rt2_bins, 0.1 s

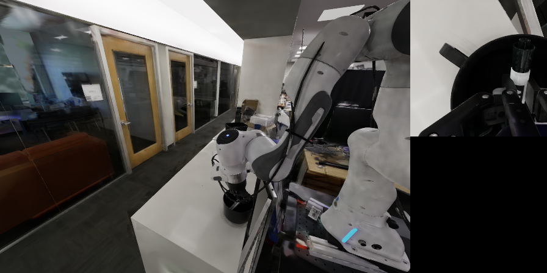R 374 132 78, -13 -29 -95, -91 41 0, 16. Camera 263 597 567, 49 -77 -40, -84 -55 2

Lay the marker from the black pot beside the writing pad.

0 129 124 141 129 127 126 255
